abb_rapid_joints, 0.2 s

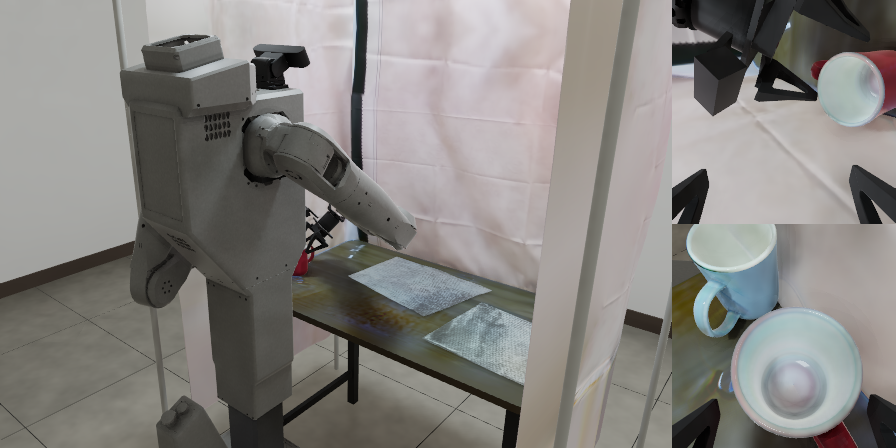R joints -49 -11 74 71 -6 4 84, 441 188 101, -59 42 -69, 59 81 -1, 89. L joints -33 -9 7 -145 -89 -11 57, 372 234 222, 80 -2 -60, -60 -1 -80, 89. Camera -989 -1106 885, 73 59 -34, 63 -78 0
T_ROB_R: MoveAbsJ [-49.3,-10.6,74.3,70.8,-5.8,3.5,83.8], vmax, fine, tool0;
T_ROB_R: g_MoveTo 89.4;
T_ROB_L: MoveAbsJ [-33.4,-9.4,7.5,-144.6,-88.6,-11.2,57.4], vmax, fine, tool0;
T_ROB_L: g_MoveTo 89.5;

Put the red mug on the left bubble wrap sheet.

T_ROB_R: MoveAbsJ [-48.6,-10.1,74.9,71.1,-4.8,3.3,81.6], vmax, fine, tool0;
T_ROB_L: g_MoveTo 89.4;
